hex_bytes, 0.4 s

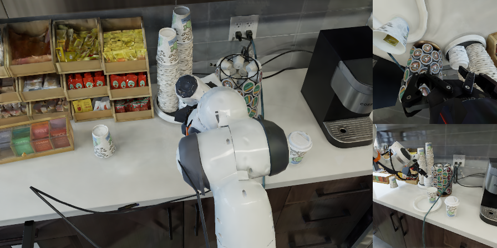R 79 965 982, 23 77 60, -94 1 35, 88. Camera 1138, 0 74 67, 100 0 0

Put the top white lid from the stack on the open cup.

7759328905E586D547014
